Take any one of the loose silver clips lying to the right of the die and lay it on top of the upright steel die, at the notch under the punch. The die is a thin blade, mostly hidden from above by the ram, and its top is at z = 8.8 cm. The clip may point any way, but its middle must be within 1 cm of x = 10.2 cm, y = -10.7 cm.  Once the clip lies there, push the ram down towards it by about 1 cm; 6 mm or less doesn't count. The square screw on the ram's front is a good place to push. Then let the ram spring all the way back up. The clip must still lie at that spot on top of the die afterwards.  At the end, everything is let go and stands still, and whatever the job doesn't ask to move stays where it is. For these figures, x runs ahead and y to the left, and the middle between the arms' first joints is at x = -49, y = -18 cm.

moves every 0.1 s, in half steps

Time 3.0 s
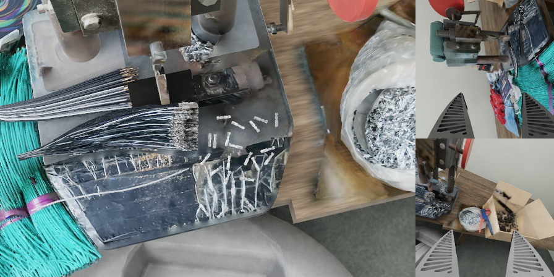C572 R569640262508561579589460522119e613607143 L437649274509534594497594466119e434616109

R481514512496492498460
R460526524494484497460
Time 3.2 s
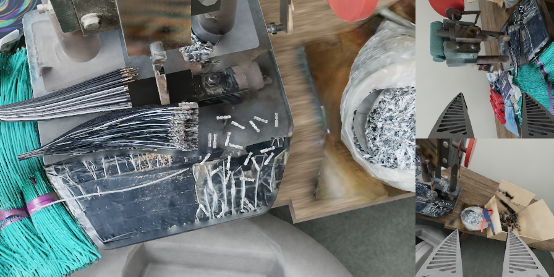C572 R567642263505563578588460526087e615606146 L437649274509534594497594466119e434616109

R438538541490474497460
R421548551488464497460e526446578
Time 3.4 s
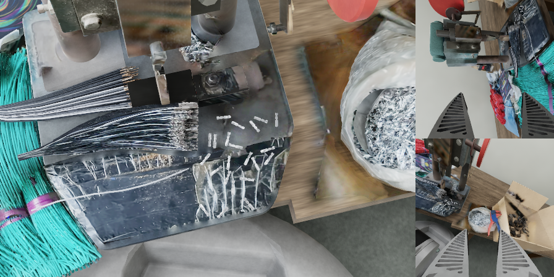C572 R560647267498566575584461537053e617602152 L437649274509534594497594466119e434616109

R412552558490456497460e521446578
R403566551486452498480
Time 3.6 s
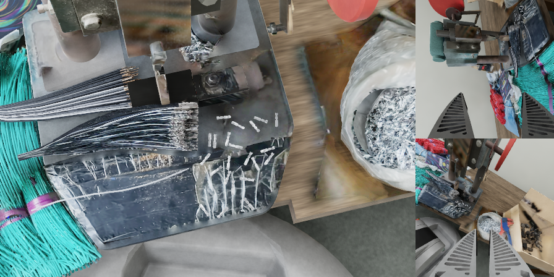C572 R550654273486569571577463552024e619597159 L437649274509534594497594466119e434616109

R426546542492462497495
R447528534496472496500
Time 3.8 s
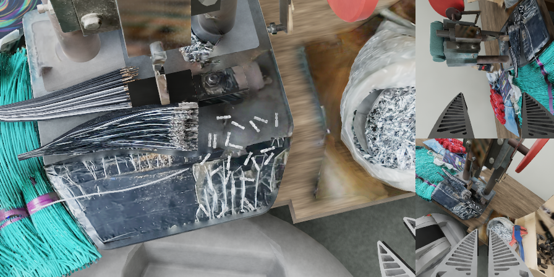C572 R543661274478573565570466563021e620595166 L437649274509534594497594466119e434616109

R459512533500478498500
R463492550506478495500e501528564
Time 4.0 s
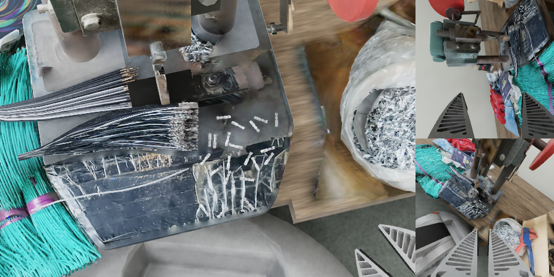C572 R540665274474575561566467568021e620597169 L437649274509534594497594466119e434616109

R446496558507470491500e483576588
R426504564507462487500e467600606
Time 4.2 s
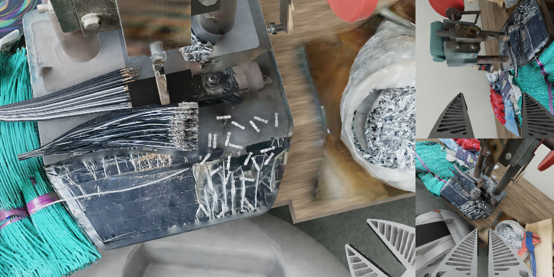C572 R538668276472576559561466572021e619602174 L437649274509534594497594466119e434616109

R396514564506450477500e442610651
R376518564503442468500e428582687
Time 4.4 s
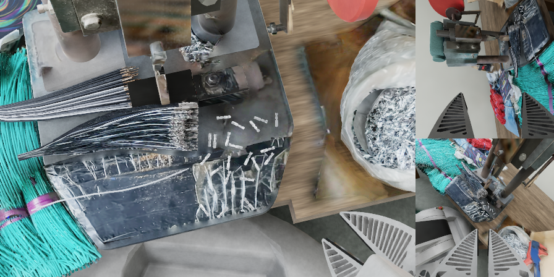C572 R532672279469578555551465579021e615610182 L437649274509534594497594466119e434616109

R379512555500444460500e418540710
R395508550499446452500e422456732
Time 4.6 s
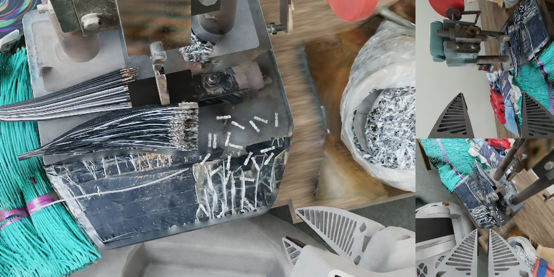C572 R523676280468582548537464586021e610614195 L437649274509534594497594466119e434616109

R410502542494444444500e414378751
R428502542489440435500e392332749
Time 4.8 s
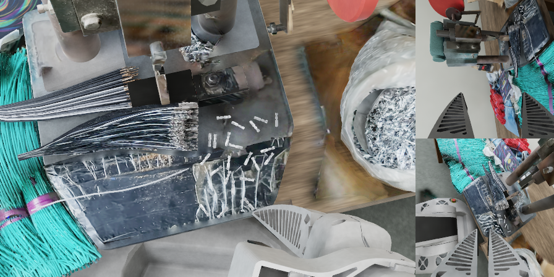C572 R514679280470587540522465591021e605610210 L437649274509534594497594466119e434616109

R446508542482432429500e374284731
R461510546480424428500e353264699
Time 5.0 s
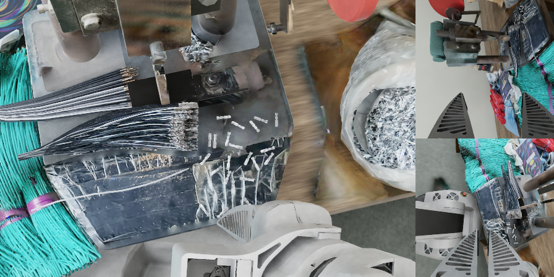C572 R507683278476593528500472596021e596598227 L437649274509534594497594466119e434616109

R478510555481426436500e359288648
R491508563484430449500e368340599
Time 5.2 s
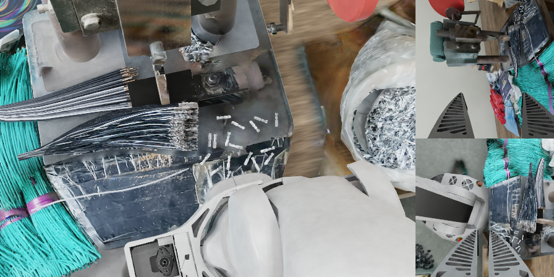C572 R506687281490599514472484595021e585582239 L437649274509534594497594466119e434616109

R478500561489448473500e407420550
R471516531489464487500
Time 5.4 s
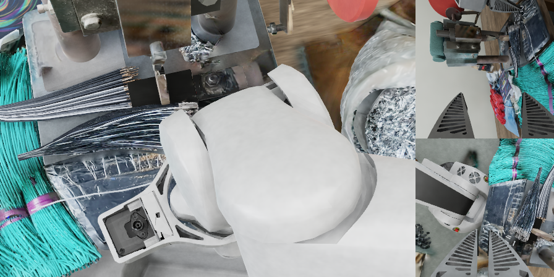C572 R504688286496600509456490589021e576575244 L437649274509534594497594466119e434616109

R482538516489472493500
R489550511487476495500
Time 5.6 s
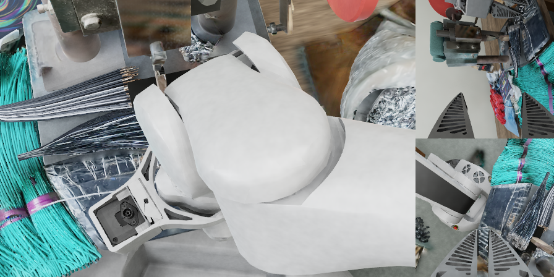C572 R503691288498600505447495585021e572576245 L437649274509534594497594466119e434616109

R495554507490482497500
R495550507492484499500
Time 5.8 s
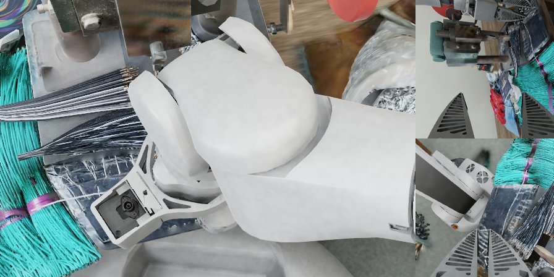C572 R502696289499600502442498582021e569579246 L437649274509534594497594466119e434616109

R498538500494490501500
R498526498496494500500
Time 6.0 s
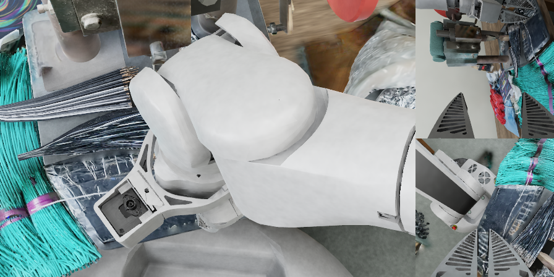C572 R501699290498600500440499580021e568581246 L437649274509534594497594466119e434616109

R500516500
R502508498
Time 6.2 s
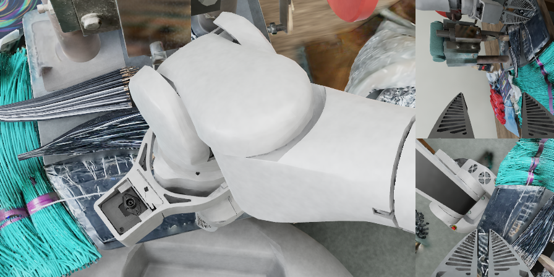C572 R501700290498600500440499580021e567582246 L437649274509534594497594466119e434616109

R504506496
R504504496
R504504498
R504504498
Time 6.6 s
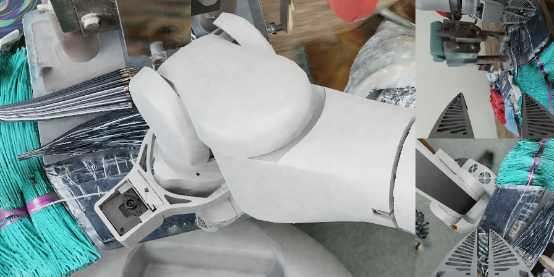C572 R501700290498600499439499579021e567582246 L437649274509534594497594466119e434616109

R502504498
hold
